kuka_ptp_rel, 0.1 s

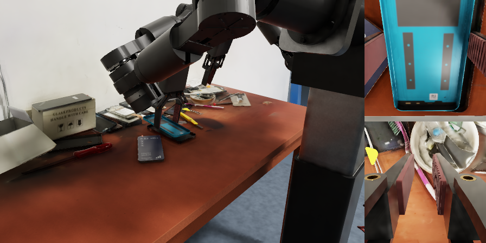R joints -57 109 96 -114 -16 120 16, 475 -137 113, 35 0 -94, 0 -100 0, 19. L joints 26 85 -38 -84 -51 108 -80, 426 148 34, 11 11 -99, -5 -99 -12, 77. Camera -282 869 478, 61 -69 -40, -75 -66 0

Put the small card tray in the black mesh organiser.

R: GRIP(20.5)
L: PTP_REL {A1 0.11, A2 0.17, A3 0.20, A4 0.15, A5 0.18, A6 -0.23, A7 -0.10}
L: GRIP(74.7)
